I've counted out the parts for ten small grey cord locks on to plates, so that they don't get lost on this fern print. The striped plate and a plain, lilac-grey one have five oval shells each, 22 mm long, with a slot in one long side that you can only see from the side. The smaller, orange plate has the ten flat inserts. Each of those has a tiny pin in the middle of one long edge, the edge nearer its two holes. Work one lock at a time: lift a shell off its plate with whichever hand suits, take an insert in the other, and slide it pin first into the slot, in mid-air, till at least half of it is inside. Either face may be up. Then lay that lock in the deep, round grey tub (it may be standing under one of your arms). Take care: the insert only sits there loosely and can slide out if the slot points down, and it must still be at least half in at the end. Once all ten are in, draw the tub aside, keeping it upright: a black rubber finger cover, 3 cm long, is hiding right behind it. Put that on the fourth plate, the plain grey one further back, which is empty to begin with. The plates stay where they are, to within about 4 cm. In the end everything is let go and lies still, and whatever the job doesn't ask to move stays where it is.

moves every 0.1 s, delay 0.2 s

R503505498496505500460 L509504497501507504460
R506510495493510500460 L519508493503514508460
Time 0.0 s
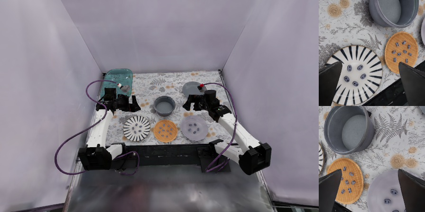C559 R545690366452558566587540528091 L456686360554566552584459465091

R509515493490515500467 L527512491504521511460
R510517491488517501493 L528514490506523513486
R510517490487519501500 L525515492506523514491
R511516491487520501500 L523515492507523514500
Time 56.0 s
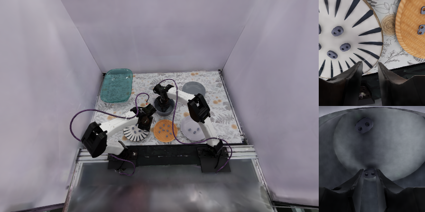C559 R503730378485598512592509539020 L471719333506598520596500471026

R510497516512503493490 L503504496497498497500
R509496517512503493490 L503504496497498497500
R509496517512503493490 L503504496497498498500
R509496517512503494490 L503504496497498498500
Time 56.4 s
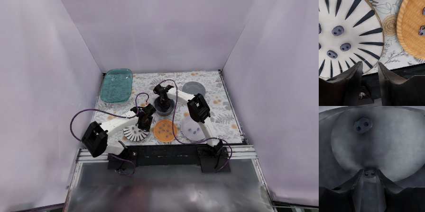C559 R503731377486598512591509539020 L471719333505598519596500473026

R509496517512503494490 L503504496498499498500
R509496516511503494490 L502503497
R509496513510502494490 L501503499
R509497511508502495490 L502501501
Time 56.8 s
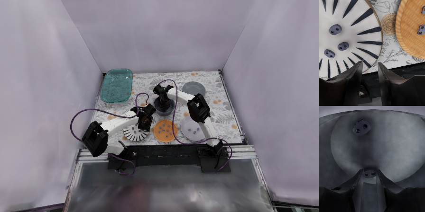C559 R503731378487598514592507540020 L471720332506598517597499474026

R508498508506502495490 L502500502
R507499506504502496490 L502499502
R504501504502501498490
R502501501
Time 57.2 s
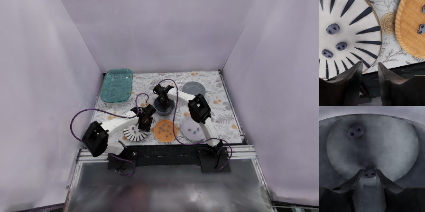C559 R504730381490597521592501539020 L471720332507598516597498474026

hold
hold
hold
hold
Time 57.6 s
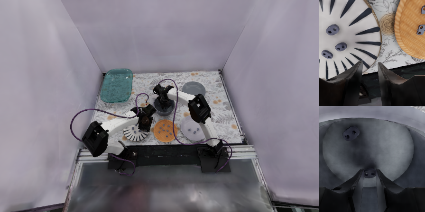C559 R505730382492597523592499538020 L471720332507598517597498474026

R500500499499500500514
R500499500499500500509
R500499500499500500508
R500498500
R502488498498500499504
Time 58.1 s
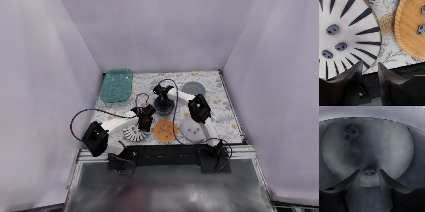C559 R505730382492597523592499538030 L471720332507598517597498474026

R505478496497500498500
R503463499500501500500
R500452504504501502500
R500458504504501502500
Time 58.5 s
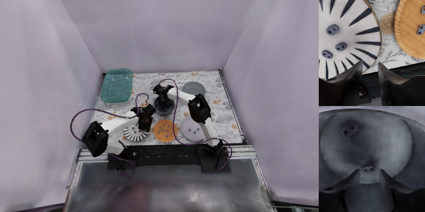C559 R506730381493597522592498538032 L471720332507598517597498474026

R503455503508502505500 L507499503
R508456500511503507500 L513498506501500499500
R509468499509503505500 L514498507
R516478492509503505500 L516498509
